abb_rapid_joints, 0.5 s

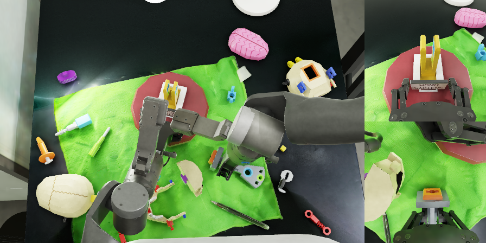R joints 84 29 -124 -106 101 47 -25, 291 -77 15, 4 9 -100, 91 -42 0, 16. L joints 18 11 32 -106 -9 22 18, 399 43 42, 83 -24 -50, -27 -96 0, 68. Camera 105 19 891, 30 -1 -95, -3 -100 0
T_ROB_R: MoveAbsJ [83.8,28.7,-124.3,-106.4,100.6,47.0,-25.2], vmax, fine, tool0;
T_ROB_R: g_MoveTo 15.8;
T_ROB_L: MoveAbsJ [18.0,11.3,31.8,-105.7,-9.0,22.0,17.8], vmax, fine, tool0;
T_ROB_L: g_MoveTo 67.7;

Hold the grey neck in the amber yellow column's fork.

T_ROB_R: g_MoveTo 0.0;
T_ROB_L: MoveAbsJ [21.5,15.7,30.6,-113.4,-9.7,27.1,16.8], vmax, fine, tool0;
T_ROB_L: g_MoveTo 64.6;
